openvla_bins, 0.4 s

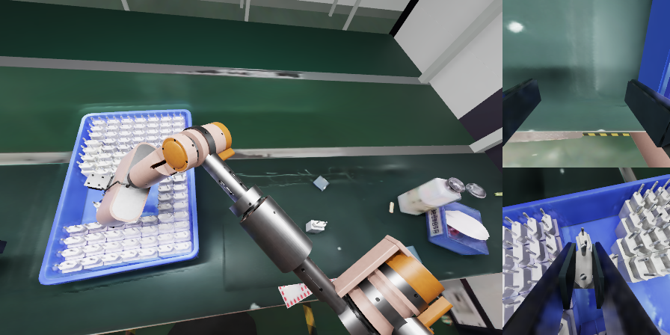R -314 66 442, -75 29 59, 6 -86 50, 13. L -536 157 382, -10 46 88, 99 -8 15, 78. Camera 572, 13 -49 -86

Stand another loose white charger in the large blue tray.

125 138 146 128 128 128 0 128 128 128 128 128 128 255
